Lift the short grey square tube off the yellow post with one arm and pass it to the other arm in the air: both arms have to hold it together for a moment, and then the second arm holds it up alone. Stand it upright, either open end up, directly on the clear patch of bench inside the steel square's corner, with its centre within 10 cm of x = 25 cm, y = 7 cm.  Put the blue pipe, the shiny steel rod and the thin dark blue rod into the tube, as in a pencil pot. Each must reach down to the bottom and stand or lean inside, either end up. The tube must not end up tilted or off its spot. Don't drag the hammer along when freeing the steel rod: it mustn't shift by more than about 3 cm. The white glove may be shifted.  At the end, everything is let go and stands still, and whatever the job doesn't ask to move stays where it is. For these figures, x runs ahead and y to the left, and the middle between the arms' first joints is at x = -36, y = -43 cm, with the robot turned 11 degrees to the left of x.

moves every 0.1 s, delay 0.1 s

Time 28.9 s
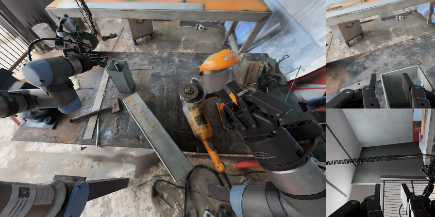C560 R533553295453478585479597514030 L414593385520548585593519468038

L436503509478515524500
L437506509478515524500
L438508508478516525500
L443516507477516526500
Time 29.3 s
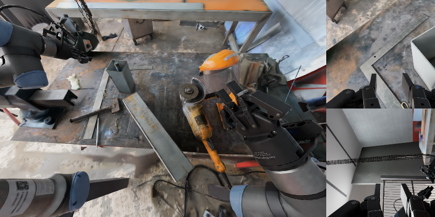C560 R533553295453478585479597514030 L391595389515575564576532443038

L446522506476516525500
L454532505476516525500
L458537504476516525500
L467547502477516525500
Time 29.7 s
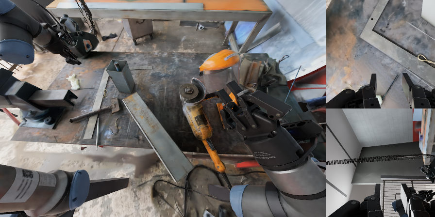C560 R533553295453478585479597514030 L372604390498593536551532420038

L472552501477516525500
L479559500477516525500
L482561500477516525500
L486557499479514522500
